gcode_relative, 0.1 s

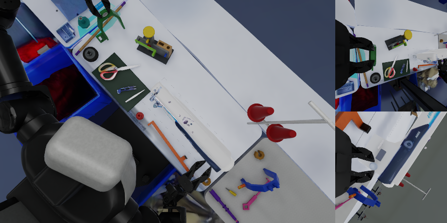R 264 -354 79, 100 -3 1, -3 -85 52, 33. L 416 486 213, -8 -46 -88, -99 16 0, 32. Camera 263 -78 1104, 5 5 -100, 71 -70 0

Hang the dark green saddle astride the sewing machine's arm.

T1 G91 G1 X0.0 Y0.0 Z0.0 A0.0 B0.0 C0.0 S0.0
T2 G91 G1 X0.1 Y-2.3 Z5.1 A0.0 B0.0 C0.0 S0.0
